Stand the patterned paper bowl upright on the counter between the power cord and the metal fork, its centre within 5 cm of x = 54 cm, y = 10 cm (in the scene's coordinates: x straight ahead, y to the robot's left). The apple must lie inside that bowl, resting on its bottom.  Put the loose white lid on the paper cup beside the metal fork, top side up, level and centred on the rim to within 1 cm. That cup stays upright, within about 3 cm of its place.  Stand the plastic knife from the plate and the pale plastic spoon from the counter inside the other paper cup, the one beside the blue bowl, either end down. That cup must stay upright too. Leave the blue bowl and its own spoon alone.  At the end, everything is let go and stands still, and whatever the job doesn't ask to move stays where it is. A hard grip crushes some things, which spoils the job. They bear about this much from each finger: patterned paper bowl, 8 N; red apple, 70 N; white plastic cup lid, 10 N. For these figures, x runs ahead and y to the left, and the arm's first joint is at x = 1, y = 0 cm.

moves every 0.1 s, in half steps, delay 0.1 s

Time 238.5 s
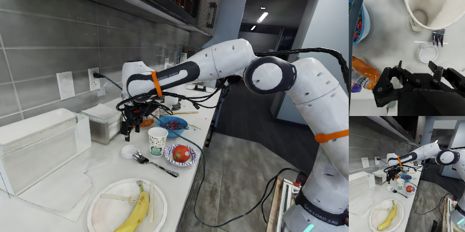C523 R463611422502600499470499405088e571516381

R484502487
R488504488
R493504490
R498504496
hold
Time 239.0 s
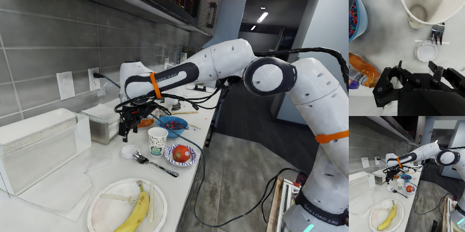C523 R461611421500600501472501404088e570516379

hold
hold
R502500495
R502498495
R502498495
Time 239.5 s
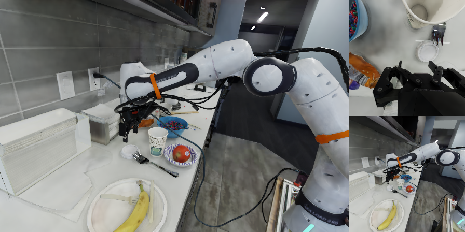C523 R461611421500600501471501404088e570516379

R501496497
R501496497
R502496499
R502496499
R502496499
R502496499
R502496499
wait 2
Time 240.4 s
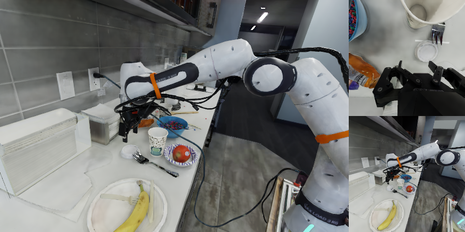C523 R461611421500600501471501404088e570516379

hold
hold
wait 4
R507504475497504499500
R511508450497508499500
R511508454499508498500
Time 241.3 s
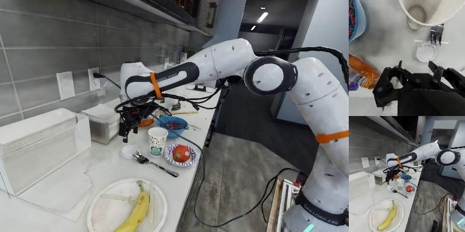C523 R461611419500600499471499404088e571515379

R511506450502512499500
R512506451503512501500
R510506452503514501500
R510510461504512500500
R507514471504510500500
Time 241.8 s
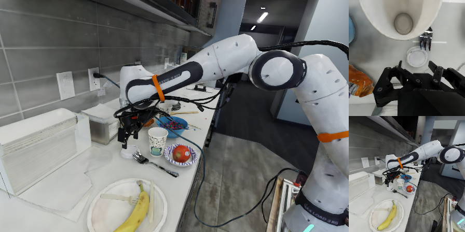C523 R463613410500600498467498406088e572511377

R505512485504508500500
R502516495504508500500
R498516501504506500500
R497516503504506500500
R495518504504506500500
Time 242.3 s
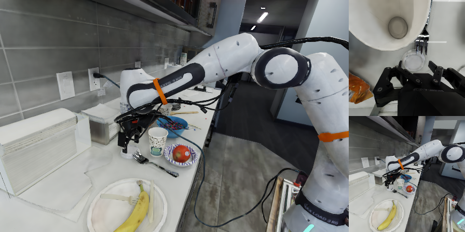C523 R465616407501600498466498406088e573510375

R493520505504506500500
R492522506504506500500
R490518507504504500500
R489516509504504500500
R487512510505504502500
